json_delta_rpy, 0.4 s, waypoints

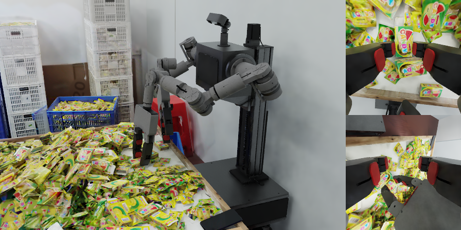R 343 69 140, 12 68 -72, 13 71 69, 106. L 490 52 20, 15 1 -99, 14 -99 2, 64. Camera 903 1675 883, -32 -88 -34, -94 34 0

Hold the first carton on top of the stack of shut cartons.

{"right": {"position": {"x": -0.1, "y": -0.1, "z": -0.1}}, "left": {"position": {"x": 0.2, "y": 0.6, "z": -0.5}, "grip": 0.40}}
